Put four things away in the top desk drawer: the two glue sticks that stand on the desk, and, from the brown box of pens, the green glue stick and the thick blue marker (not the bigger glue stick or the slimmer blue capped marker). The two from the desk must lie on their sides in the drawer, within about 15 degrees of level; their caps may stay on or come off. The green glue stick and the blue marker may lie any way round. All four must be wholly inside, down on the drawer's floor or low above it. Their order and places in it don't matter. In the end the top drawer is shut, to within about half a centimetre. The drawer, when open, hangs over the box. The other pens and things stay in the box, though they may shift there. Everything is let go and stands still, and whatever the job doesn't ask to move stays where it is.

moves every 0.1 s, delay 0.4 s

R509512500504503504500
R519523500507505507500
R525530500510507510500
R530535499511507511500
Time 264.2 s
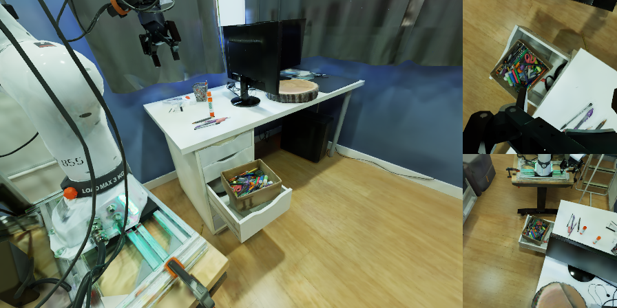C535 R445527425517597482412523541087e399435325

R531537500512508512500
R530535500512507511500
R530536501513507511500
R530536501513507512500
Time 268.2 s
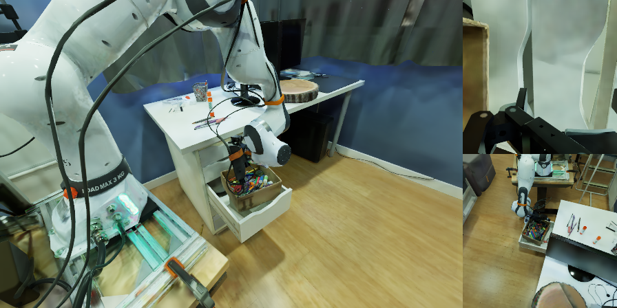C535 R491628443448541575479409535087e484489379

R505507509506501501500
R505506509506501501500
R505504508505502501500
R506502506504502501500
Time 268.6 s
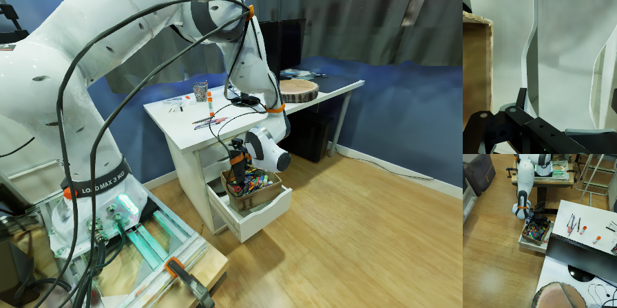C535 R491632445447537577481407532087e486495379

R506500505504501500500
R506498505504501500500
R506497504504501500500
R505497504503501500500
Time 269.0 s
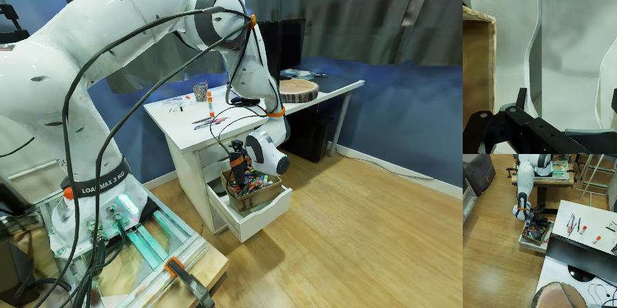C535 R491634446447535577482406530087e486498379

R504498503
R503499502
hold
hold
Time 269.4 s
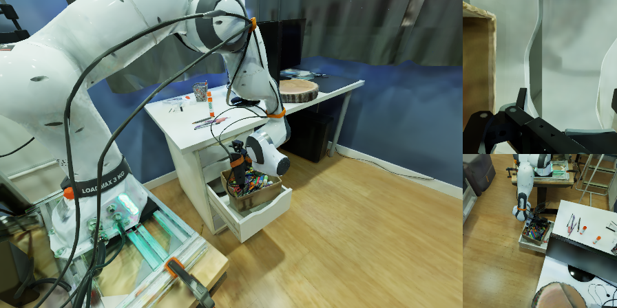C535 R491634447447534578482406529087e487499379

hold
hold
hold
hold
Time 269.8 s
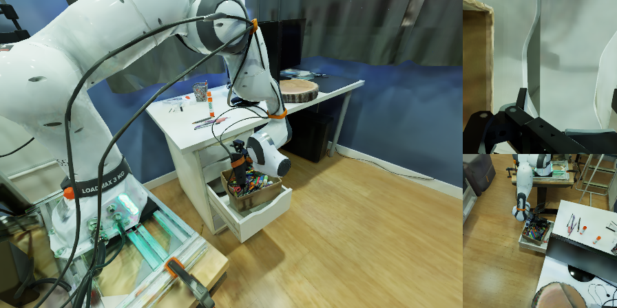C535 R492634447448533579482405527087e487500378

R498501502
R497502504
R496502505
R495504506
R495505507
R495505507
R495506507499499500500
R495507508
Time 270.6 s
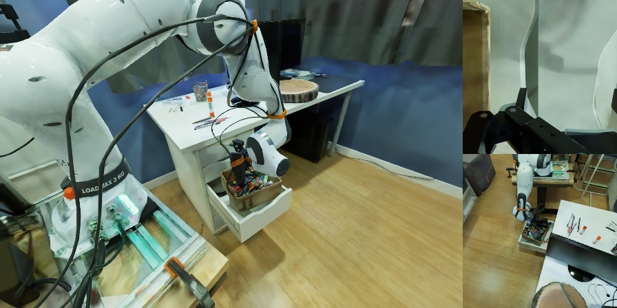C535 R491633449448532579483405527087e487500378

R496508507
R495508508
R495508508
R495508507
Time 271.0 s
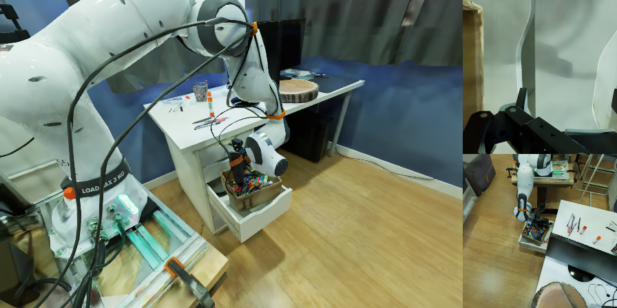C535 R490633451448530580484405525087e487501379

R495509508
R495509508
R495509507498499498500
R495510507497499498500
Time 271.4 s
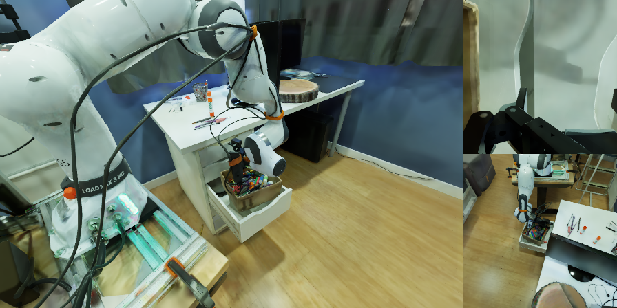C535 R489634453447529580484404524087e487502379

R495511508497499498500
R496511507497499498500
R495510508497499498500
R495510508497499498500
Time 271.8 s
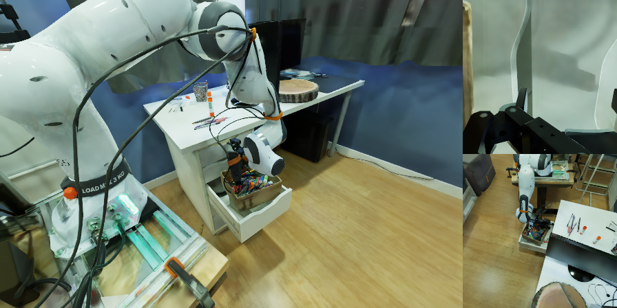C535 R488634455447528580485404524087e487503380

R495510507497499498500
R495510508496499498500
R494510508496500498500
R495510508496500498500
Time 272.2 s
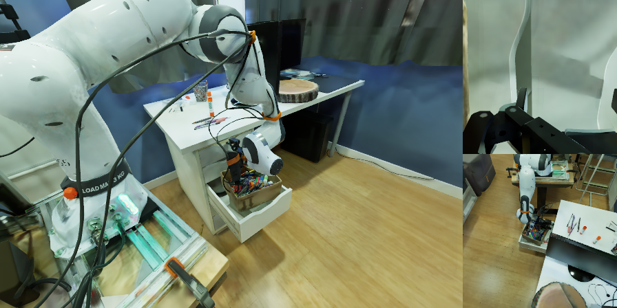C535 R486635457447528580485404523087e486504381

R494510508496500498500
R494510507497499498500
R495510507497499498500
R495510507497499498500
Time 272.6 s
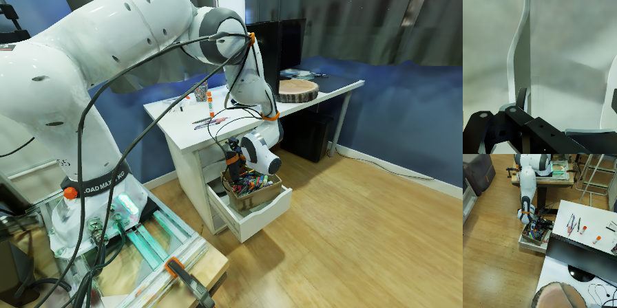C535 R485635459447528580485404523087e486505382

R495511508496499498500
R495510507496500498500
R496513505496500498500
R497515503496499498500
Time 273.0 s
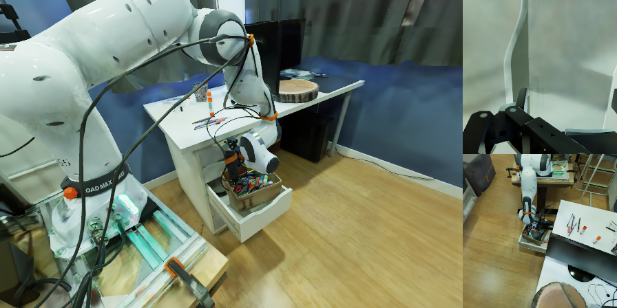C535 R484636461447527580485404523087e485505383

R498515502496499498500
R499517501496499498500
R499517501497499498500
R500500500500500500500
